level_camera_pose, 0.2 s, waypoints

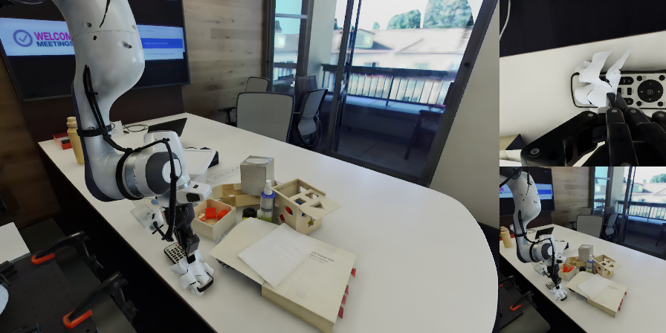R -163 515 501, 14 97 -18, -60 23 76, 2. Camera 594, 0 43 90, 100 0 0
R459629375514597482440523576002

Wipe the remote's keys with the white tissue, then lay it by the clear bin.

R454632381514597482441522577000
